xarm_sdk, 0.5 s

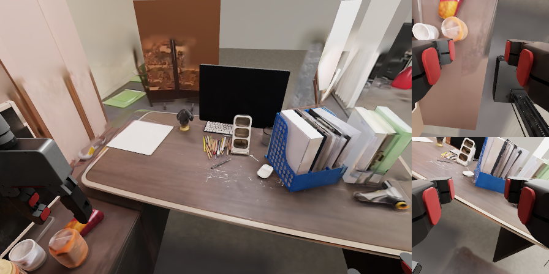R 317 -426 255, 94 3 -33, 15 -93 33, 106. L 462 436 262, 2 1 -100, -2 -100 -1, 106. Base. Camera 132 -1 810, 80 1 -60, 0 -100 -1
right.set_servo_cartesian([316.8, -426.0, 254.8, 135.2, -62.0, 50.2])
right.set_gripper_position(850)
left.set_servo_cartesian([462.5, 435.6, 262.2, -179.3, -1.1, -1.2])
left.set_gripper_position(850)
base.move(0.0, 0.0, 0.0)

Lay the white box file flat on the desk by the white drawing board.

right.set_servo_cartesian([316.8, -426.0, 254.8, 135.2, -62.1, 50.2])
left.set_servo_cartesian([462.5, 435.6, 262.2, -179.2, -1.1, -1.2])
base.move(21.5, -12.1, 1.9)
